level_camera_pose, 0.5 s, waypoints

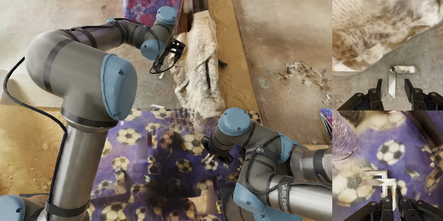R 247 813 214, 10 99 -4, 72 -10 -68, 11. L 32 840 655, -3 100 2, -34 1 -94, 45. Camera 872, 7 89 44, 100 -8 0
R562703304510599496572490432011 L508710414497600502466501406045

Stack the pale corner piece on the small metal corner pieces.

R561706306510599496572490432000 L508712414497600502465501406024
